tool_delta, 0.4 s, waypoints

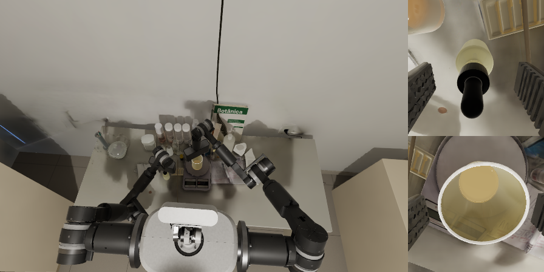R -28 1265 588, -1 100 1, 87 0 50, 80. L -216 1326 525, 0 100 1, 97 0 -26, 62. Camera 1415, 1 86 50, 100 -1 0

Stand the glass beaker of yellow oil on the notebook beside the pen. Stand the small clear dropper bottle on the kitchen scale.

R499500520500500500500 L499500535500499500498
